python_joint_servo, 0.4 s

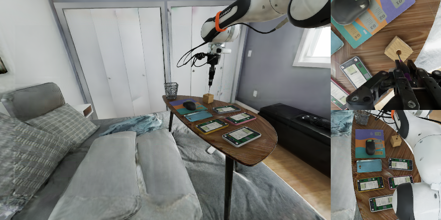R joints 1 31 -9 -71 9 102 120, 712 -42 128, -2 8 -100, 80 -60 -7, 18. Camera 38 468 327, 87 -26 -42, -31 -95 -5
arm.servo_j([0.021, 0.535, -0.149, -1.241, 0.150, 1.781, 2.091])
arm.gripper.move(0.018)

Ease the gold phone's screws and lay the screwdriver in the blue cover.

arm.servo_j([0.062, 0.404, -0.150, -1.444, 0.128, 1.858, 2.117])
arm.gripper.move(0.000)
